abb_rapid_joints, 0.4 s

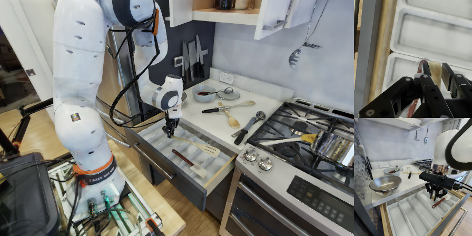R joints -8 20 17 -149 -7 165 89, 398 97 -3, -9 5 -99, 96 28 -7, 22. Camera -41 -505 637, 52 63 -58, 76 -64 -2
MoveAbsJ [-7.8,19.8,17.5,-148.9,-7.0,164.7,89.0], vmax, fine, tool0;
g_MoveTo 21.9;

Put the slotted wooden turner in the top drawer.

MoveAbsJ [-5.1,25.8,13.5,-152.4,-6.0,175.2,96.2], vmax, fine, tool0;
g_MoveTo 0.3;
